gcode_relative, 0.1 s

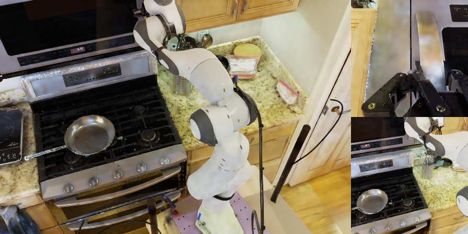R 661 -55 719, 73 -16 -66, 21 98 0, 34. Camera -499 485 1556, 56 -33 -76, -51 -86 0

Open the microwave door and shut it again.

G91 G1 X-8.8 Y2.9 Z-0.5 A0.0 B0.0 C-0.8 S0.3
